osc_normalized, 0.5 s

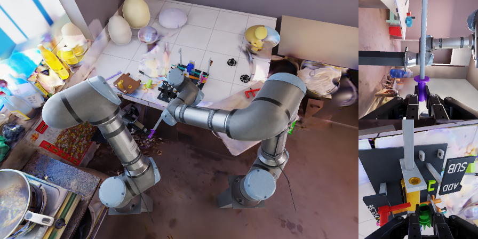R 608 17 156, 57 -3 -82, 43 86 27, 20. L 306 183 113, -53 -85 -1, 0 -1 100, 14. Camera -122 18 1068, 47 0 -89, -4 -100 -2

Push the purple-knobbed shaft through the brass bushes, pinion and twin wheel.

[0.024, -0.017, -0.092, 0.008, 0.002, -0.008, 1.00, 0.053, -0.023, -0.002, -0.039, 0.021, 0.036, 1.00]
